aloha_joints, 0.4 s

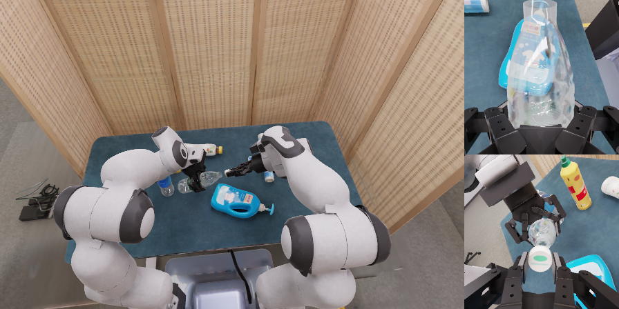R joints 15 -11 -14 -146 65 117 -131, 430 -67 286, 4 84 -55, 73 -40 -56, 30. L joints -8 3 -5 -136 -36 128 62, 437 54 181, -19 -44 -88, -98 13 15, 51. Camera -158 -45 1252, 57 -2 -82, -3 -100 1
[-0.144, 0.051, -0.094, -2.375, -0.634, 2.229, 1.083, 0.60, 0.260, -0.200, -0.237, -2.541, 1.132, 2.041, -2.278, 0.35]

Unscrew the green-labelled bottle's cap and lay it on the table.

[-0.144, 0.051, -0.094, -2.374, -0.634, 2.228, 1.083, 0.13, 0.263, -0.188, -0.235, -2.526, 1.131, 2.039, -2.272, 0.00]
